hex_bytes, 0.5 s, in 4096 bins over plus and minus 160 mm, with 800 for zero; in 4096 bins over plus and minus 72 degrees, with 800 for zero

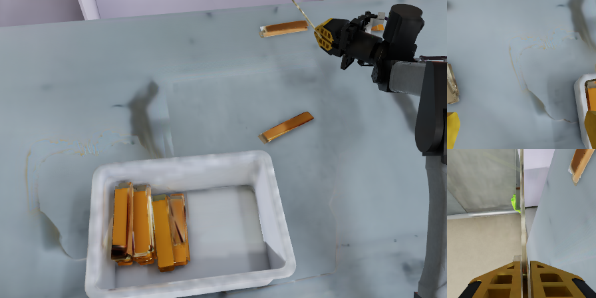R 222 579 759, -75 12 65, 6 99 -11, 3. L -357 398 381, 0 88 47, 100 0 0, 93. Camera 703, 1 80 60, 100 -1 0

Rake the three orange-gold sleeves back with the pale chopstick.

8E48F78FE7637FC863FFF800800800800800800000
